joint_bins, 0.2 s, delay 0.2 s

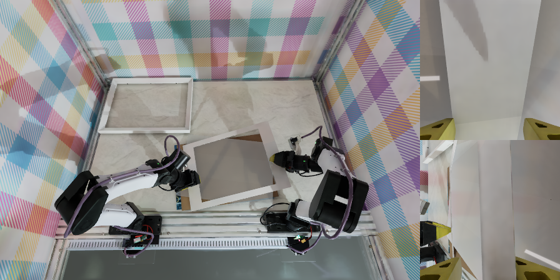R joints -23 75 36 -53 -60 -18, 219 -244 108, 33 79 -51, 6 -56 -83, 29. L joints -45 75 32 -24 14 -59, 156 91 30, 8 -42 -90, 17 -89 43, 47. Camera -160 -3 951, 50 1 -87, -1 -100 -2

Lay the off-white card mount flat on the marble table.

125 117 117 135 120 139 28 129 125 130 109 129 137 129
